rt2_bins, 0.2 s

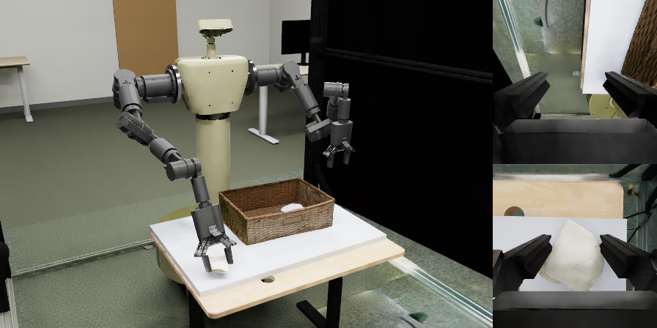R 709 -298 36, 42 5 -90, 5 -100 -4, 67. L 394 427 162, -6 1 -100, 3 -100 -1, 78. Camera 1909 -836 874, -83 44 -34, 47 88 0

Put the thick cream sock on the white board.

0 126 118 117 125 126 128 44 128 128 128 128 128 128 0
